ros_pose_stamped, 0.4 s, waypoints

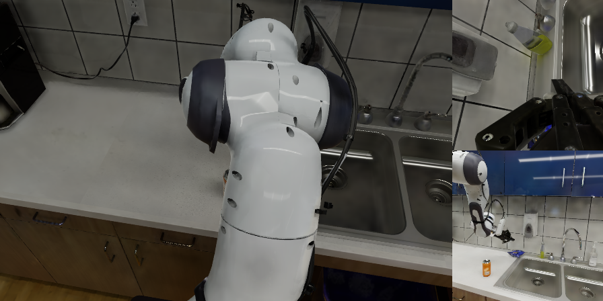R 754 -8 400, 58 -67 -46, -69 -12 -71, 0. Camera -115 8 1115, 67 11 -74, 16 -99 0
pose: {position: {x: 0.7543, y: -0.0076, z: 0.4005}, orientation: {x: -0.538, y: 0.665, z: -0.518, w: 0.021}}
gripper: {position: 0.0000}

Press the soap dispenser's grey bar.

pose: {position: {x: 0.8575, y: -0.0835, z: 0.4075}, orientation: {x: -0.477, y: 0.643, z: -0.528, w: 0.283}}
gripper: {position: 0.0004}
